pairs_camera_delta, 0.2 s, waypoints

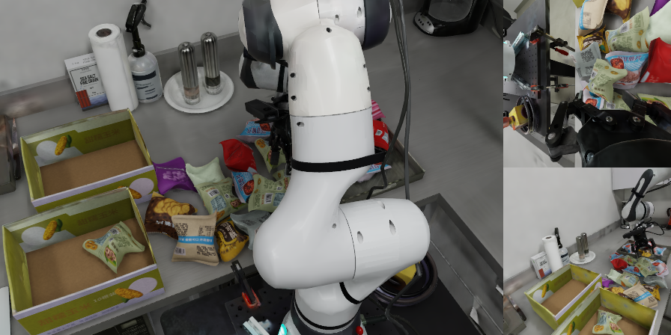R 75 10 1288, -13 94 30, -34 -33 88, 88. Camera 1103, -1 -65 -76

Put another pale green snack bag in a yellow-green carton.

position x=-2 y=+12 z=+13 rotation rx=+1.2 ry=-0.4 rz=-0.1
